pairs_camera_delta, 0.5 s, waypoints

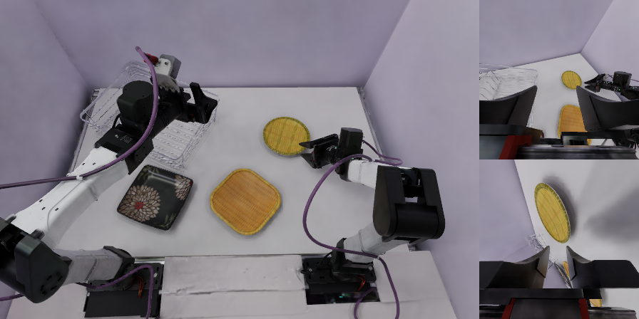R 226 -36 938, -30 -30 90, 23 90 37, 38. L -105 -160 705, 52 -65 56, 84 28 -46, 88. Camera 852, 2 -52 -85

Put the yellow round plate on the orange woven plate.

R: position x=-9 y=+8 z=+44 rotation rx=+0.6 ry=+0.1 rz=+0.0 grip=-1 | L: position x=+0 y=+0 z=+0
